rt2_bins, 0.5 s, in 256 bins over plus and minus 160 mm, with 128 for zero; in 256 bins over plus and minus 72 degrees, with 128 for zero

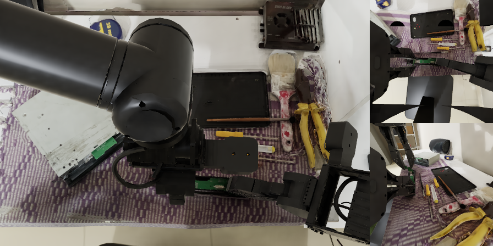R 287 -56 28, 13 70 -70, -11 -69 -72, 0. L 271 46 62, 0 0 -100, -100 -9 0, 24. Camera 157 18 797, 29 4 -95, 15 -99 0

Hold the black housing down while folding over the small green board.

0 128 128 128 128 128 128 255 131 103 116 128 128 128 203
